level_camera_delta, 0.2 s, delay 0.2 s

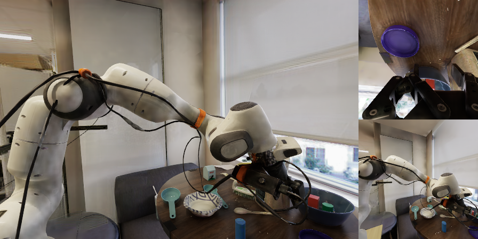R 329 302 528, 47 87 17, -45 7 89, 59. Camera 407, 0 8 100, 100 2 0

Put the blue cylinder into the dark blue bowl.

R421497487502519506499
